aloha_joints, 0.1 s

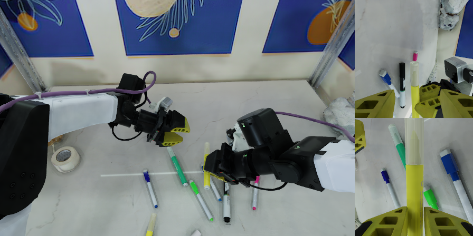R joints 31 91 48 -8 -21 54, 305 -53 79, 31 61 -73, -14 -73 -67, 14. L joints -19 125 89 -26 63 -31, 403 7 106, -9 -91 -42, -2 -42 91, 42. Camera 40 38 560, 68 -3 -73, -4 -100 0
[-0.330, 2.185, 1.562, -0.447, 1.091, -0.545, 0.45, 0.542, 1.593, 0.842, -0.147, -0.364, 0.943, 0.15]

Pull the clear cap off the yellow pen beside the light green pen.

[-0.336, 2.173, 1.528, -0.409, 1.128, -0.562, 0.46, 0.545, 1.602, 0.883, -0.112, -0.392, 0.943, 0.00]
